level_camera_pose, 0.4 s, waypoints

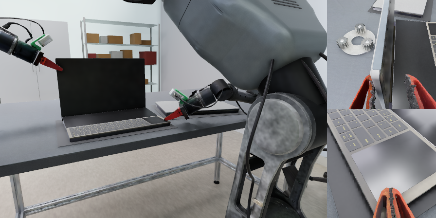R 19 227 797, -87 49 3, 4 0 100, 0. L -393 39 819, 71 49 51, 56 6 -83, 26. Camera 254, 0 23 97, 100 0 0
R505557449413549503504500600000 L402510455571549551556506417026

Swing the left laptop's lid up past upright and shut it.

R507560450415553505505500600000 L406515445571552548553506415037
